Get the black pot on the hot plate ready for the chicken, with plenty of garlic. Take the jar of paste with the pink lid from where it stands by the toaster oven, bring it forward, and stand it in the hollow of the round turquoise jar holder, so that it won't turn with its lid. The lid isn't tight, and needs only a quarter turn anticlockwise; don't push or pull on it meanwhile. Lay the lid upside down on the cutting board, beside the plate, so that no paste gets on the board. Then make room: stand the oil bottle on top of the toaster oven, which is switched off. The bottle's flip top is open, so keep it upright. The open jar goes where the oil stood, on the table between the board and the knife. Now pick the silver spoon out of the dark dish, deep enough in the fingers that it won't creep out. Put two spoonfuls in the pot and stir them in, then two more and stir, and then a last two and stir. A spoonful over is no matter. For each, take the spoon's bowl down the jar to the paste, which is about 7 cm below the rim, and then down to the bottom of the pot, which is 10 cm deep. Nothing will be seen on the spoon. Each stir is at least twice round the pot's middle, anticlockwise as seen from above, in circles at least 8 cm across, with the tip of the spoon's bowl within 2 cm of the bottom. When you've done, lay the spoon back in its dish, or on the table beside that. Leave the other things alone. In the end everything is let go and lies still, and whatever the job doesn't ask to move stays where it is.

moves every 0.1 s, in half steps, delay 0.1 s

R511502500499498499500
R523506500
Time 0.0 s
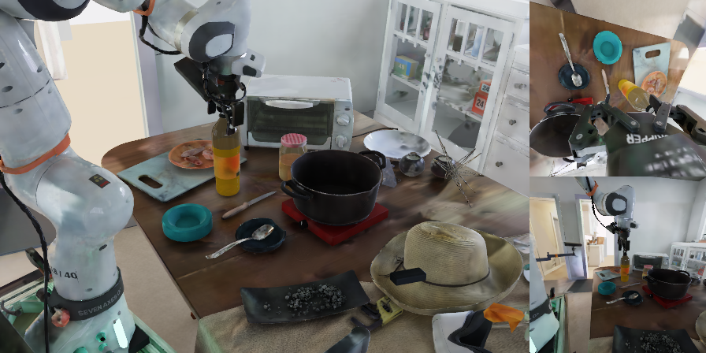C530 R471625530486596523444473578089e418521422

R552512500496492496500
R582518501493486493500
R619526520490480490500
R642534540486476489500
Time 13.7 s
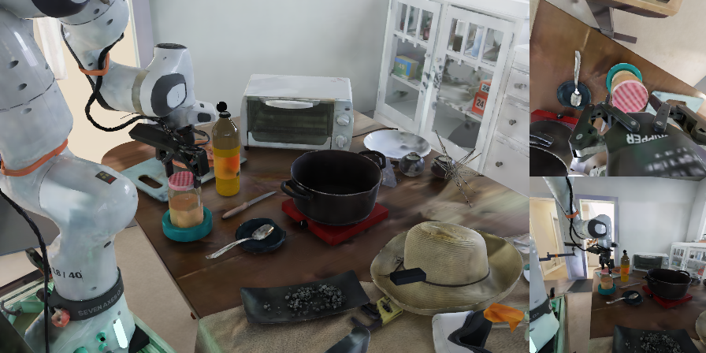C530 R448657512499600502417498555089e415521422

R501496496
R501498496
R501498496
hold
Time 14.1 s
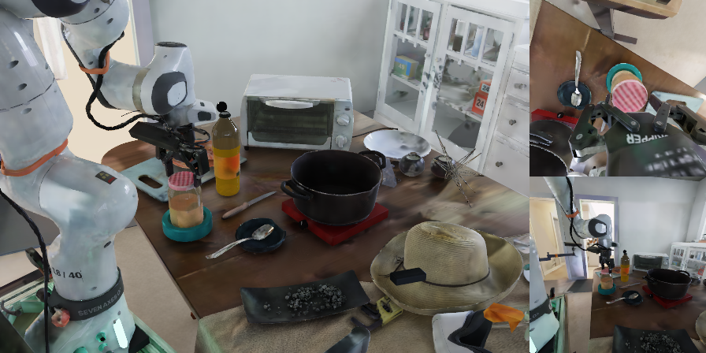C530 R448656512499600501417499555089e415521422

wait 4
R500502497
R501502496
R501502496
R501502496
R501502496
R501502496
R501502496
R500502494
R500502494
R499502496
hold
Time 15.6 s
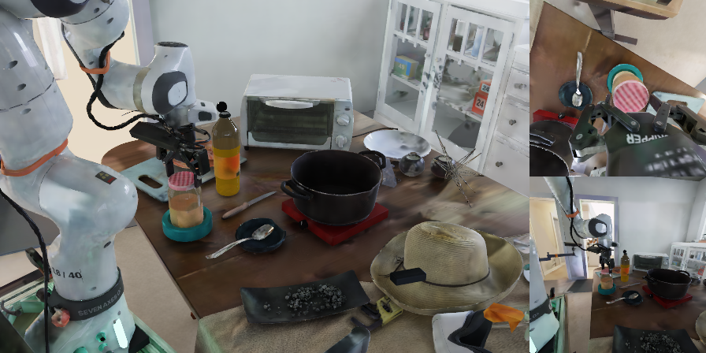C530 R449656511499600500417499556089e415521422

hold
hold
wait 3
R500500503499500499460
R499500501499500499460
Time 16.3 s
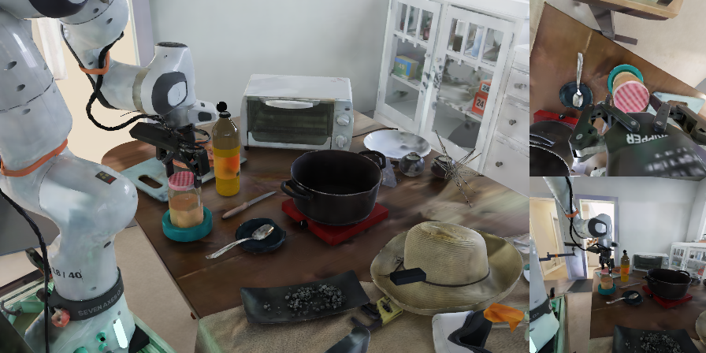C530 R449656511499600500417499556086e415521421

R500500503500500500460
R500502503500500500460
R499502501500500500460
R499502501500500500460
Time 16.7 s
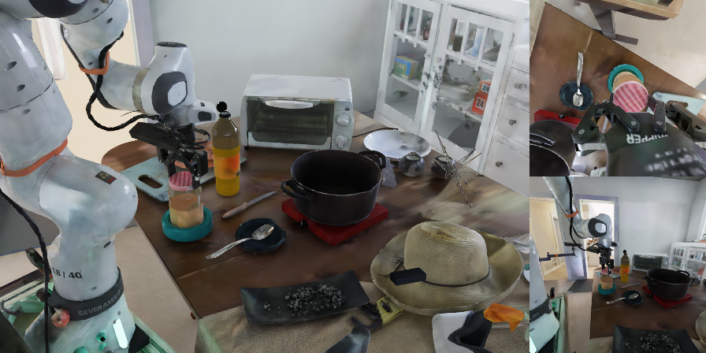C530 R449656511500600500417500555075e415521421

R499502501500500500460
hold
R499502501500492500490
R499502501500484500490
R499502501500464500490
R500502503500446500490
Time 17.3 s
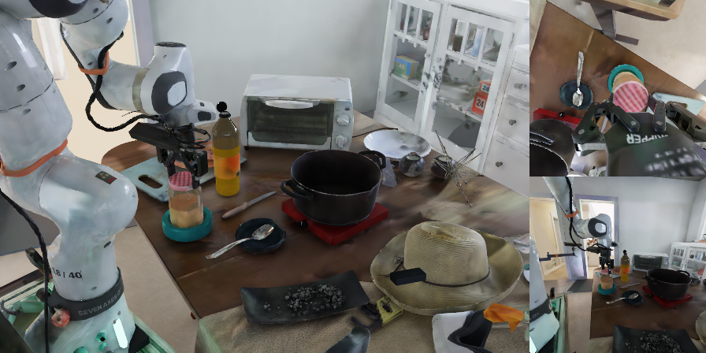C530 R449656511500600500412500548075e415521421

R500502503499422501490
R500502503499406501490
R500502503500396503490
R500502503500392503490
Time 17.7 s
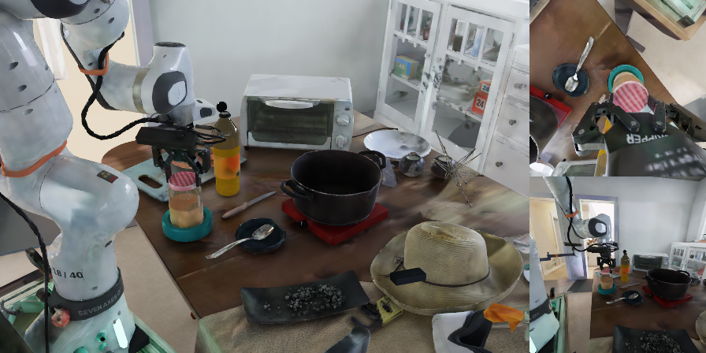C530 R449656511501600500400501506075e416521421

R500500503499390501490
R499500501499390501490
R499498501499390501490
R499494501497390503490
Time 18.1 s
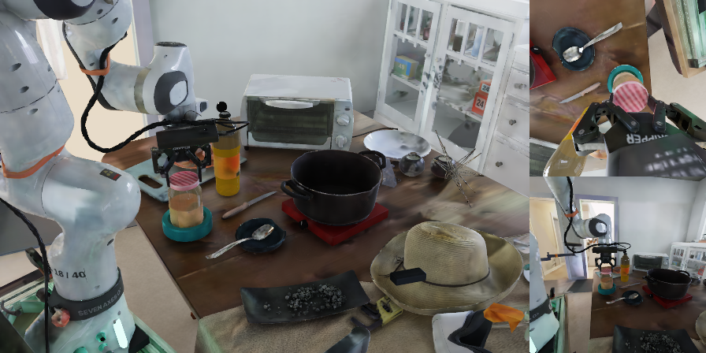C530 R449656511501600500412501453075e418521420

R499494501497400503490
R499492501497410503490
R499492501497430503490
R499492501497448503490
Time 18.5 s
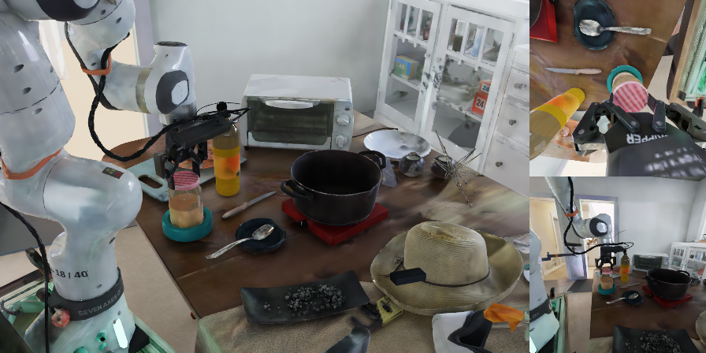C530 R449656511501600500436501423075e419521420

R497492500497468503490
R497492500499480501490
R497494500499488501490
R497494500499492501490
